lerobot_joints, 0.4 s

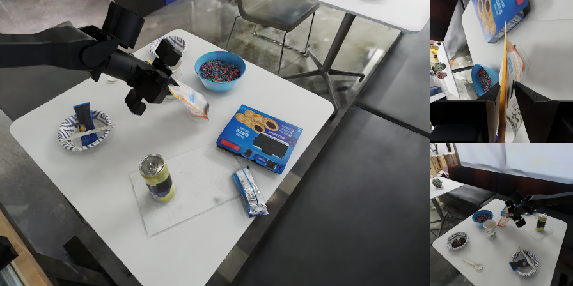R joints 2 112 86 -23 14 105, 523 -26 153, 65 -22 -72, -69 23 -69, 17. Camera 234 -407 566, 44 37 -82, 64 -77 0
{"j1.pos": 1.5, "j2.pos": 111.8, "j3.pos": 86.3, "j4.pos": -22.8, "j5.pos": 13.7, "j6.pos": 104.6, "grip.pos": 20}

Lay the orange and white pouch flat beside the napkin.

{"j1.pos": 1.0, "j2.pos": 114.2, "j3.pos": 84.9, "j4.pos": -17.5, "j5.pos": 14.3, "j6.pos": 104.7, "grip.pos": 16}
